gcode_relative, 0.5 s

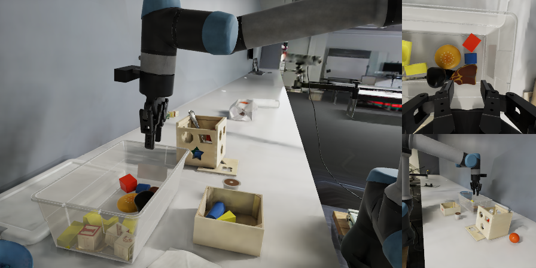R 552 69 162, 6 -5 -100, 10 -99 6, 41. Camera 302 620 361, 23 -93 -29, -96 -26 7

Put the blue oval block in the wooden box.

G91 G1 X0.7 Y0.1 Z-1.0 A0.0 B0.1 C-0.2 S40.8
